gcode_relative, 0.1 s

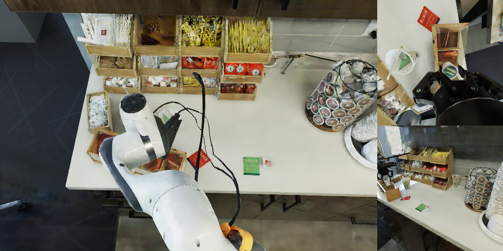R 497 295 133, 0 -1 -100, -97 24 0, 55. Camera 126 120 1112, 45 4 -89, 10 -100 1

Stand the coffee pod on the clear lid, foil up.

G91 G1 X0.0 Y0.0 Z0.0 A0.0 B0.0 C0.0 S64.3
